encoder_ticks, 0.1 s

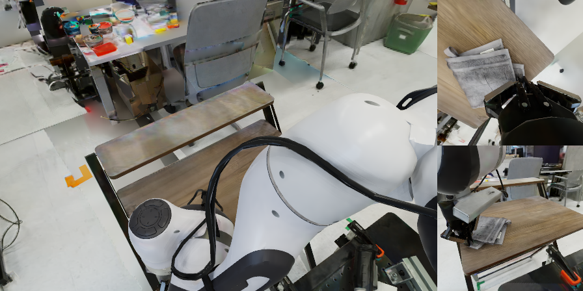R joints 30 41 7 -110 -21 152 9, 495 372 24, 7 -4 -100, -70 71 -8, 9. Camera 219 407 775, 59 -35 -73, -50 -86 0
2385,2519,2132,794,1803,3778,2153,9

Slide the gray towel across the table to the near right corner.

2406,2448,2125,665,1789,3820,2196,0
